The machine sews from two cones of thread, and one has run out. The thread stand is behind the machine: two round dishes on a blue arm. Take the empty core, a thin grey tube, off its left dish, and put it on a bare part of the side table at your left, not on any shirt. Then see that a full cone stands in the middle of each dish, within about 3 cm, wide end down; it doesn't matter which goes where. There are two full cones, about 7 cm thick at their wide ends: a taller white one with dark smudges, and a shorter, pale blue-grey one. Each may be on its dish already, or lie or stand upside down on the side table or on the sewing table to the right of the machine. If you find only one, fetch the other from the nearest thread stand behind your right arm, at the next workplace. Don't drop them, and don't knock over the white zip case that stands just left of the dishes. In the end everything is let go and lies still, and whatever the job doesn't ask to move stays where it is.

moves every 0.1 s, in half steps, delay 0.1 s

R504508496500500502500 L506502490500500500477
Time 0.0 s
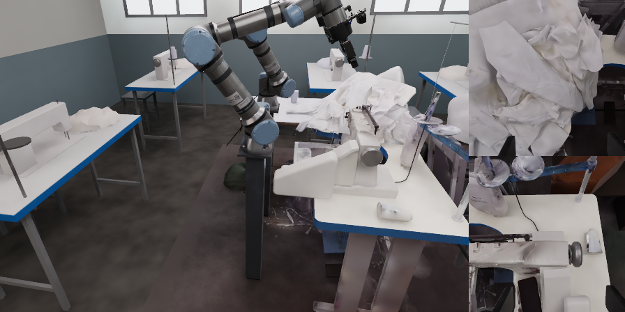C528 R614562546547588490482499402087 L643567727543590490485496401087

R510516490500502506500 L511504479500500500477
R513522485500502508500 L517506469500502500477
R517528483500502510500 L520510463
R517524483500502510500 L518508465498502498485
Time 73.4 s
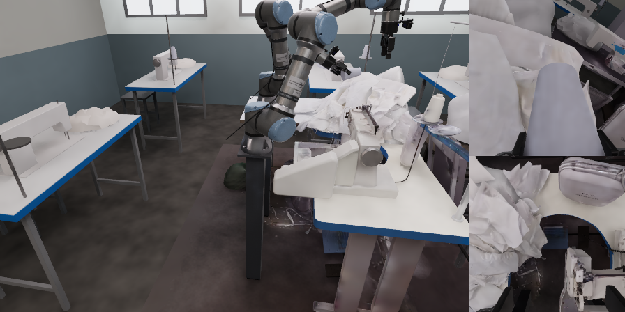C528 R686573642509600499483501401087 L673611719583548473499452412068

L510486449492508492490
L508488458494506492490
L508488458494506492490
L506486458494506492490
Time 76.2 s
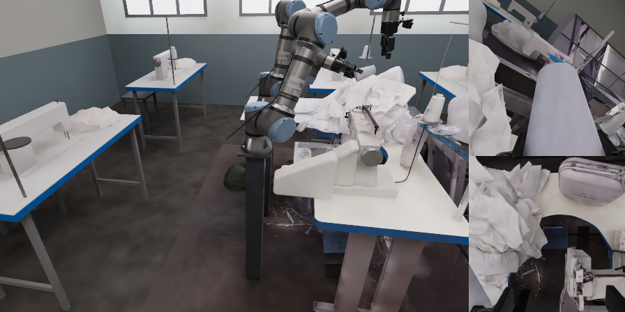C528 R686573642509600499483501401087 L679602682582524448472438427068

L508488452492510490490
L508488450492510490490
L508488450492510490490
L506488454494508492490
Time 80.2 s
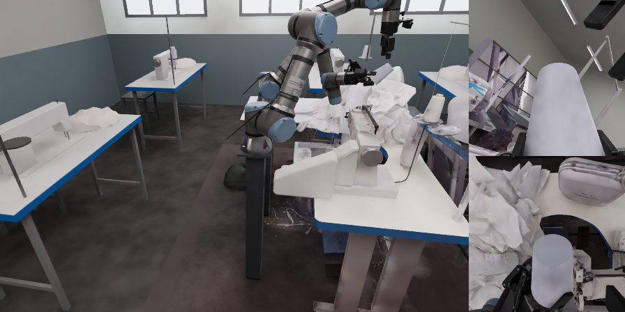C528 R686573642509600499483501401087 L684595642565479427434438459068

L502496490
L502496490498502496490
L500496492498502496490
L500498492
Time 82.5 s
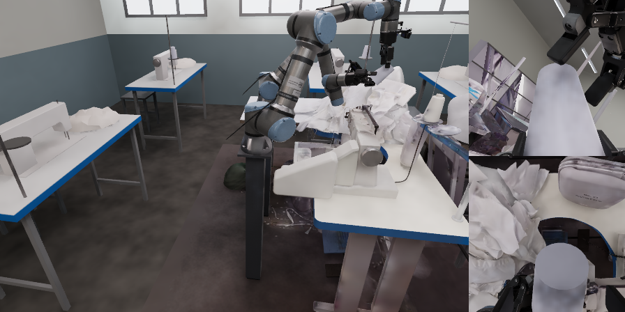C528 R688585642510599498483500401087 L684594640564476427432439461068

R504518498
R504518498
R504516498
R502514498
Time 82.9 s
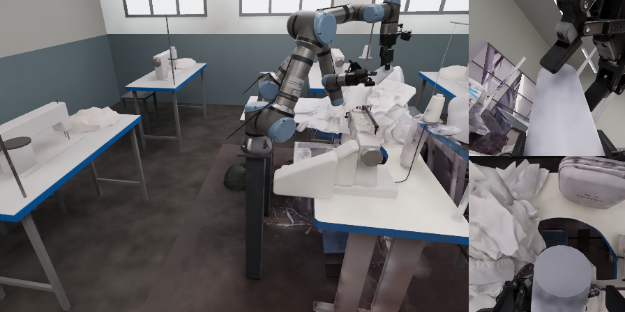C528 R688587642510599498483500401087 L684594640564476427432439461068

R502514498
R502512498
R502512498
R502510498
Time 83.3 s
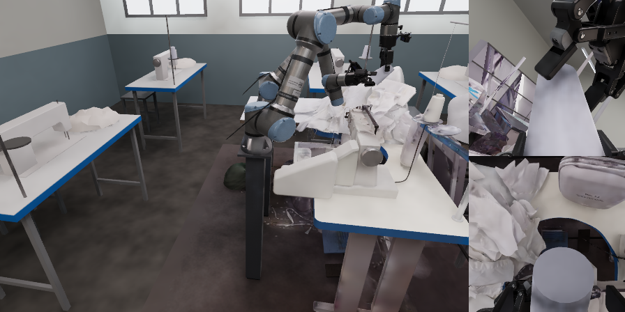C528 R688589642510599498483500401087 L684594640564476427432439461068

R502508500
R502508500
R502508500
R502508498
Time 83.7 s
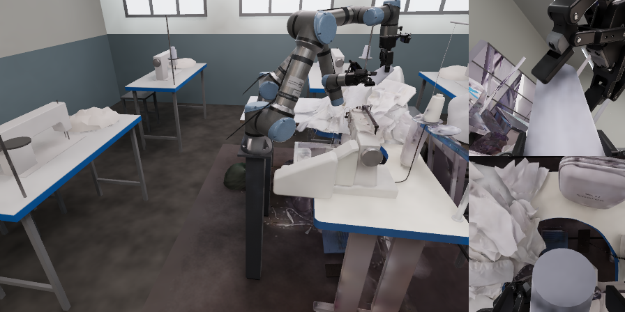C528 R688590642510599498483500401087 L684594640564476427432439461068

R502510498
R502510498
R502510498
R504510498
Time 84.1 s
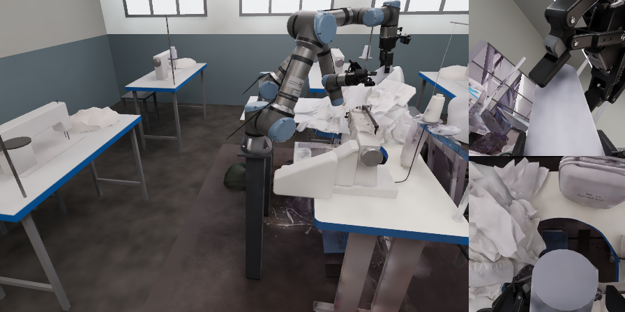C528 R689591642510599498483500401087 L684594640564476427432439461068

R502508500
R502506500500500498460
R502504500500500498460
R502502500500500498460
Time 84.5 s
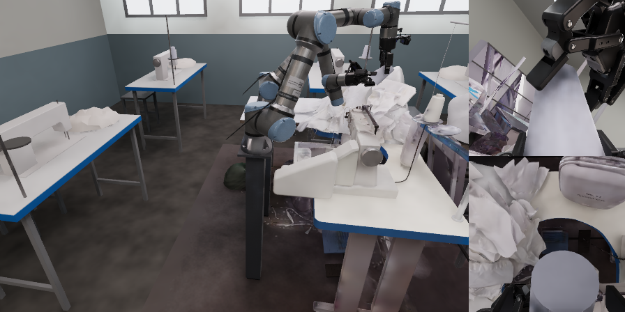C528 R689592642511599498483500401087 L684594640564476427432439461068

hold
R500500500500500500460
R500500500500500500460
R500502500500500500460
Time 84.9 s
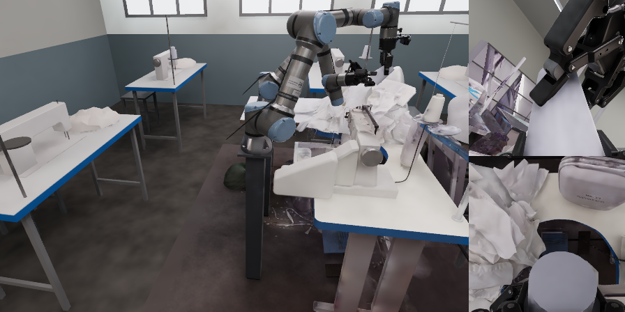C528 R689592641511599498483500401057 L684594640564476427432439461068

R500502500500500500460
R500502500500500500460
hold
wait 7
L500500500498500500519
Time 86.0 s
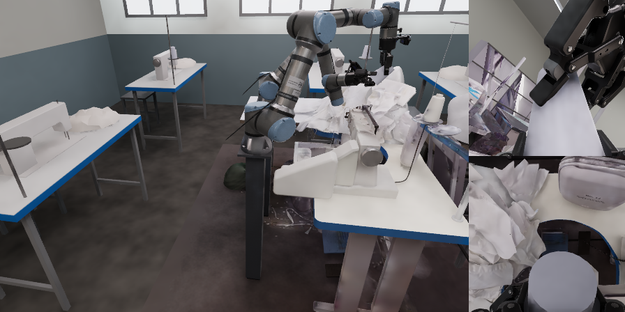C528 R689592641512599498483500401057 L684594640564476427432439461068

L500500500498500500519
L500500500498500500519
L500500500500500500519
L500502500500500500519
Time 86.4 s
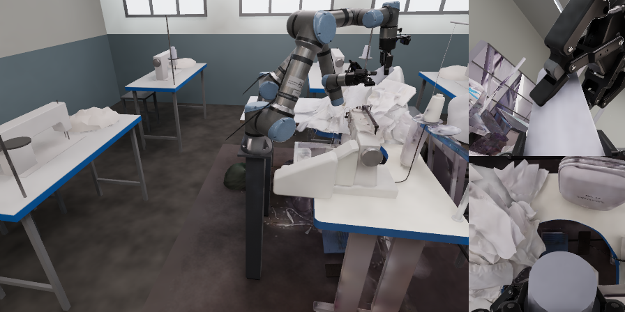C528 R689591641512599498483500401057 L684594640564475427431439461074

L502504502500500500507
L502504502
hold
hold
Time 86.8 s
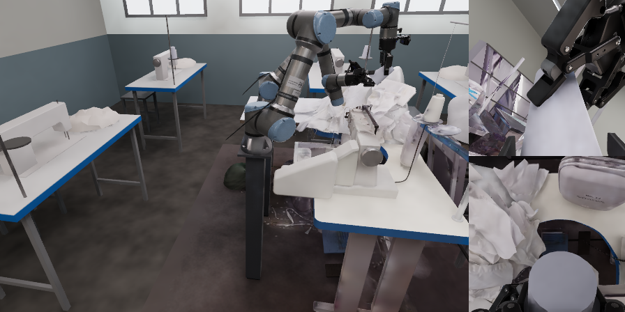C528 R689592641512599498483500401057 L684594640564475427431439461087

hold
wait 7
R508496492 L496500502
R515492483 L492502508
R523490475 L489504513
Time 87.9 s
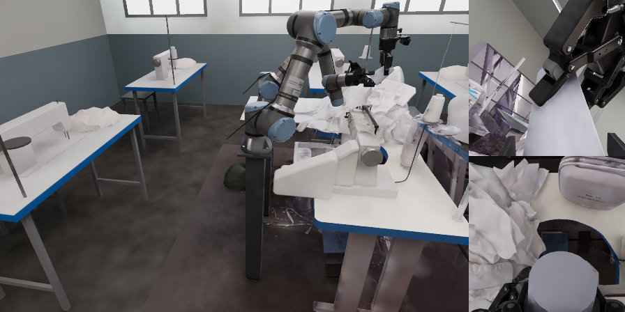C528 R689592641511599498483500401057 L684594640564475427431439461087

R527490469 L485504517
R527492471 L487504515
R524492467 L487504515
R524494465 L487502515
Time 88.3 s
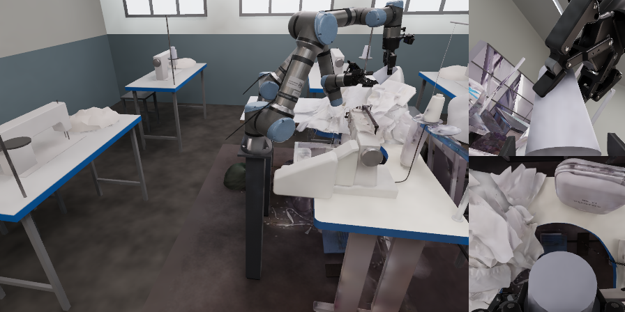C528 R692590638512599498483500401057 L682595642564475427431439461087

R522494461500498500490 L487502515
R524494457 L485502517
R524494457500496498490 L485502517
R524494455 L485504517
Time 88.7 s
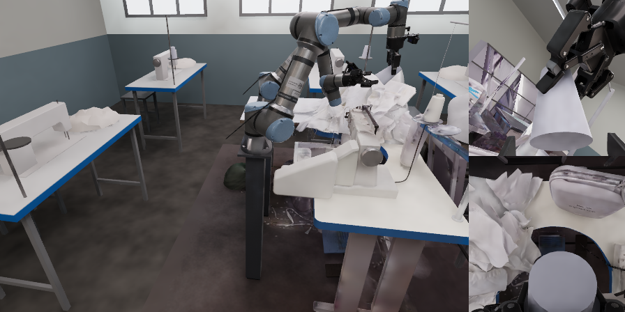C528 R695589633512599498483500401057 L681596643564475427431439461087

R520496461 L487502515
R516496461498496496490 L489502513
R514498459498496496490 L489502513
R512500455496494496490 L489502513
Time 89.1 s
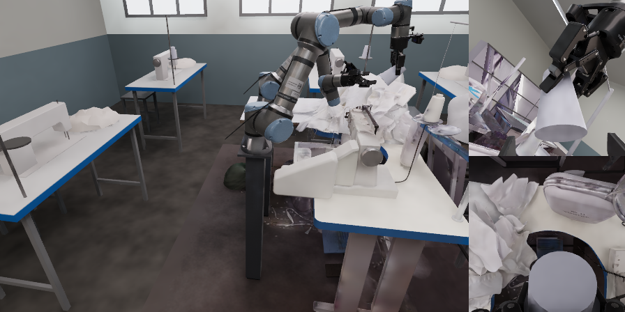C528 R697589629512599498485500401057 L679596645564475427431439461087

R510500451496494494490 L489502513
R510498449496494494490 L487502515
R510498449496494494490 L487502515
R510498449498494494490 L487502515
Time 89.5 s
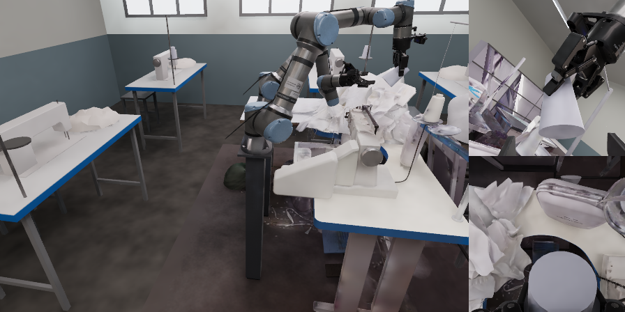C528 R698589623514599497487499401057 L678597646564475427431439461087

R508498458498494496490 L489502513
R504500456498494494490 L490502510
R502500456498494494490 L490502510
R500502452496494494490 L490502510
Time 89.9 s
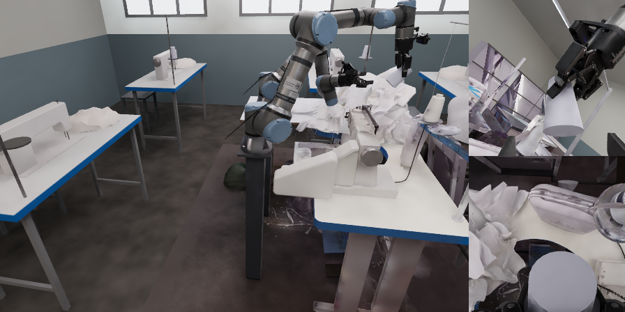C528 R699589618516599496489498401057 L677597648564475427431439461087

R500502450496492492490 L488502511
R500502450496492492490 L489502513
R500502448496492492490 L489502513
R500502448496492492490 L489502513
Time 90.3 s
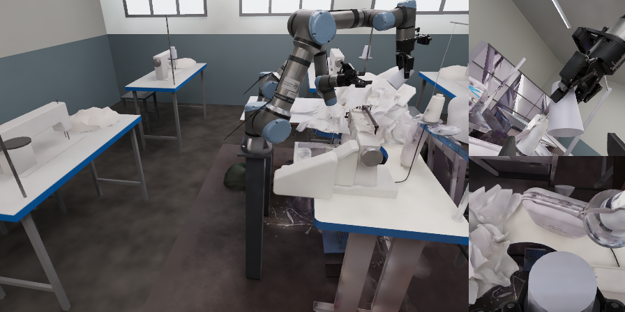C528 R699589612519598495492497400057 L676597649564475427431439461087

R498502456498494494490 L490502510
R498502456498494494490 L494502506
R496502456498494494490 L496500504
R496502454498492492490
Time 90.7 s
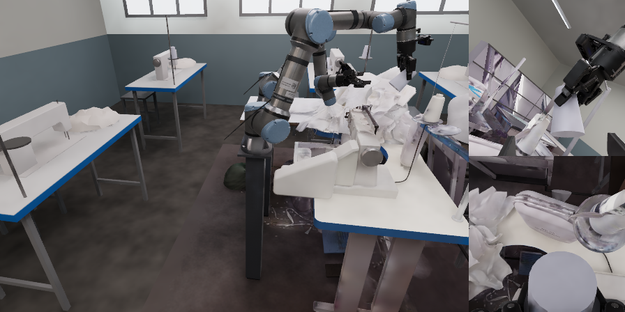C528 R699590606522597495495496400057 L675598651564475427431439461087

R496502450498492492490
R496502450498492490490
R496504448498492490490
R496504448498492490490
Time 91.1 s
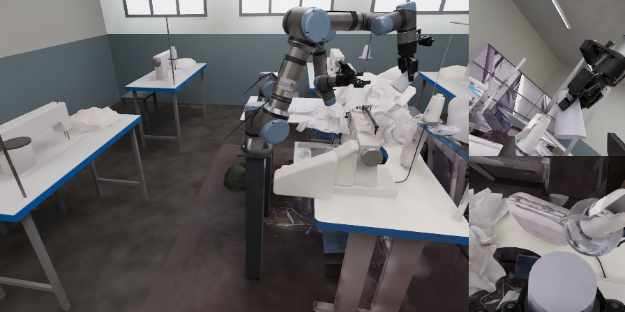C528 R699590601525597495498495400057 L674598651564475427431439461087

R496504456500494492490
R496502456500494492490
R496502456500494492490
R498502454502492490490
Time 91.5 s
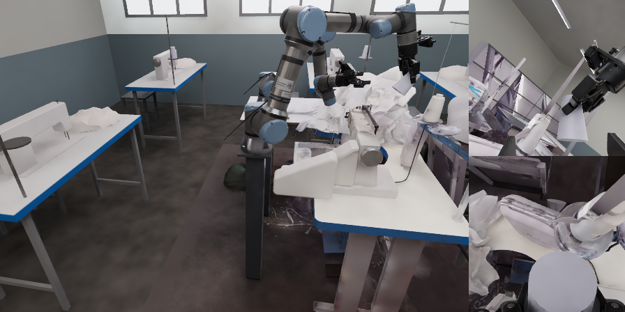C528 R698590596529596495501494400057 L674598651564475427431439461087

R498502452502492490490
R498502450502492490490
R498502450502492490490
R498502450502492490490
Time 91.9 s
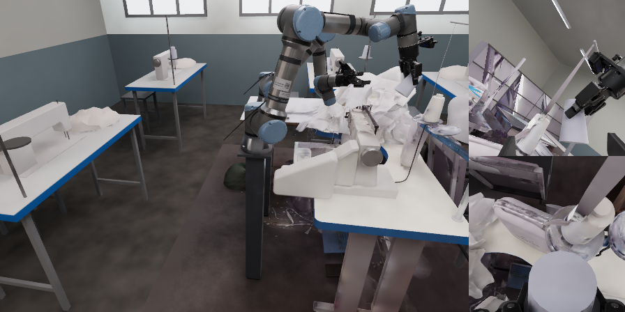C528 R698591590533594496504495400057 L674598651564475427431439461087

R498502458502494492490
R500502458502494492490
R502500456504494492490
R504500454504492490490
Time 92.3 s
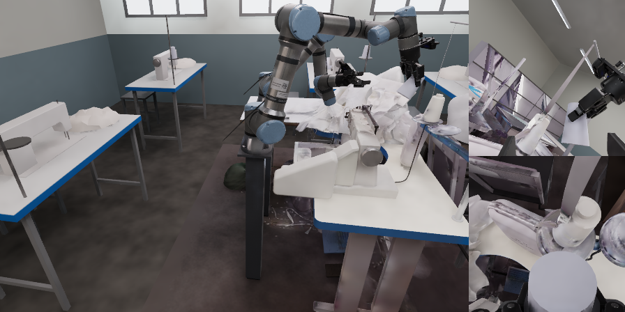C528 R698591584536593498507496400057 L674598651564475427431439461087

R504500452504492490490
R504500452503492488490
R504500450503492488490
R506500450504492490490
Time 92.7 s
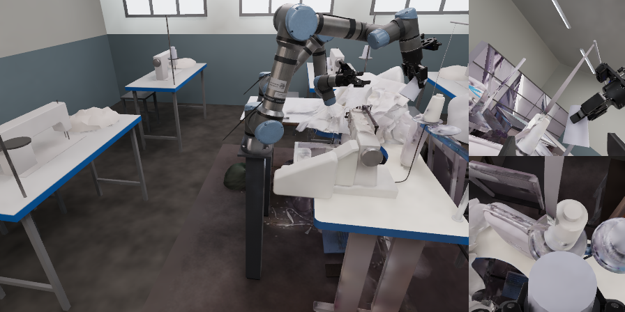C528 R699591579540592501509497400057 L674598651564475427431439461087

R504498458502494490490
R506498458502494490490
R508498458502494490490
R512498455503492488490
